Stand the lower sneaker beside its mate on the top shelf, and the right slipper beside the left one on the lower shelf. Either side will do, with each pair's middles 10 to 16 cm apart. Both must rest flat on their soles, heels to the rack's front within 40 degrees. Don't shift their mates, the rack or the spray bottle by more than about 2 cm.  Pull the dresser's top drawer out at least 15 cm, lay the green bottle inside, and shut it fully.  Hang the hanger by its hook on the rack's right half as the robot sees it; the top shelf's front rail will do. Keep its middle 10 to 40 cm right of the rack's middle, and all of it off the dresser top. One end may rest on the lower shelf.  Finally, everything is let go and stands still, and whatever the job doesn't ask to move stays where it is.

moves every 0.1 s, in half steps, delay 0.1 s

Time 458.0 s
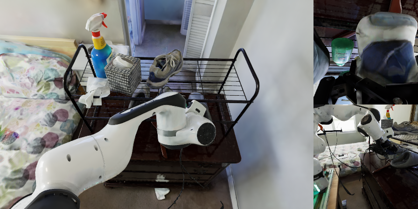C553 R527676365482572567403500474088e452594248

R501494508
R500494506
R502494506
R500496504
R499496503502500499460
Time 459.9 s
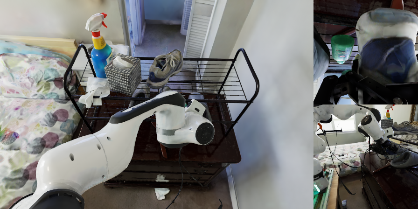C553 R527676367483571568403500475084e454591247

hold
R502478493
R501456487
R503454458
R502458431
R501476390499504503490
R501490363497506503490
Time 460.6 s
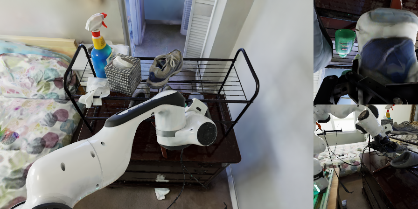C553 R528670362484572568403503475082e452590241

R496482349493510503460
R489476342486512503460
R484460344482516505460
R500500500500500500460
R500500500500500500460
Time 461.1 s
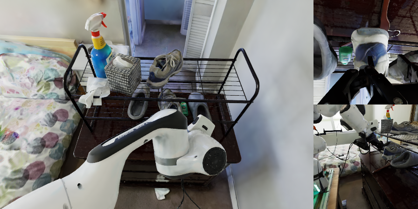C553 R528663338487574566402501480038e446591224

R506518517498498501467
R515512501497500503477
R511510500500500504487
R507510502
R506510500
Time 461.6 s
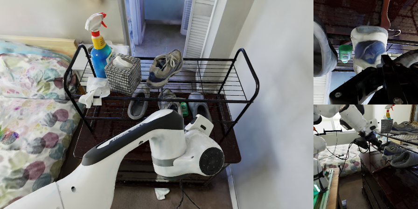C553 R528663339488574566402502480000e444593223

R506510500
R504508500
R503508501
R499504503
R497502503
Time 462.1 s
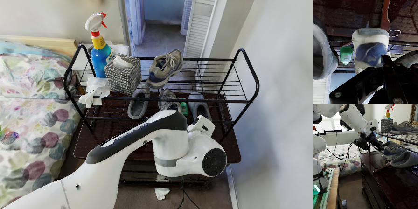C553 R529665339487574566402501480000e445591224

R497498503
R497498503
hold
hold
hold
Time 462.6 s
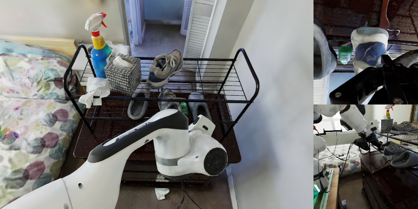C553 R529664339486574566402500479000e446591224

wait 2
R502500499499502498540
R502500499499502498540
R502500499499502498540
R502500499499502498540
R502498499500502500540
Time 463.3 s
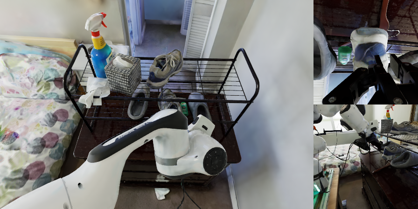C553 R529665339486574566402500479026e446591224

R502500499500502500540
R502500499500502500540
R500500500500502500539
R500500500500502500530
R500500500500500500520
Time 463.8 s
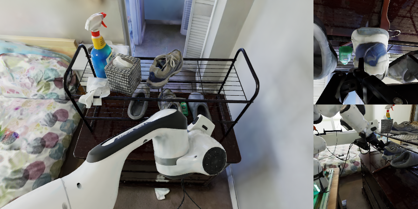C553 R529665339487574566402501479073e445591224

R500500500500500500511
hold
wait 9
R508496514503498501500
R517492528504494500500
R521490539507492502500
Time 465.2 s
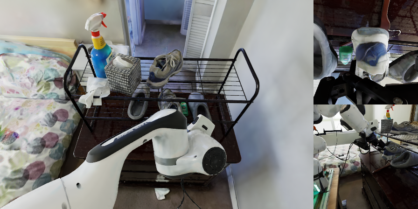C553 R529664340487574566402501480088e446591225

R524488547509488501500
R520490542507488502500
R513492534507488502500
R505494524505490502500
R497496516503492503500
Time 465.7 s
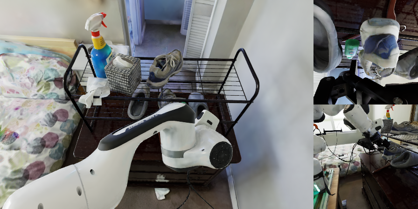C553 R533663345486572568403502477088e449589230

R496498512503494503500
R495498508503494501500
R495498508503494501500
R497498508
R498498505
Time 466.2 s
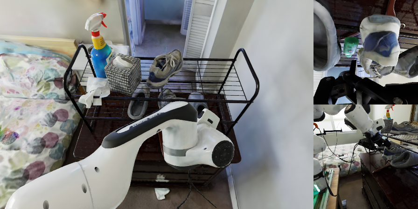C553 R533663346484571568403502475088e451587231

hold
hold
hold
hold
hold
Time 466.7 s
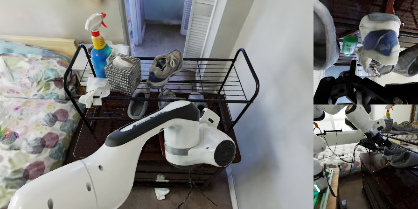C553 R533663347483571568403501474088e453586232

hold
R495508508501500497500
R489516521
R486530535
R487542545500502494500
R493550554500504494500
R496556557
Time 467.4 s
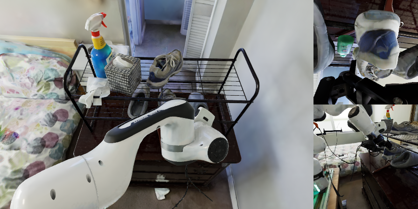C553 R529667352482570569404502473088e452587235

R498550552
R502542546
R506526534
R508516527
R508506516
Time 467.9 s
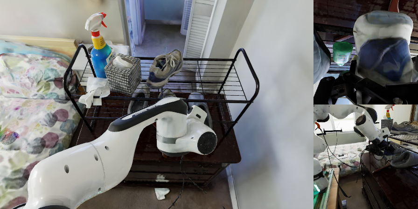C553 R528676360483571568404502473088e454589242

R506502511
R506500504
R505500502
R507500502
R507500502
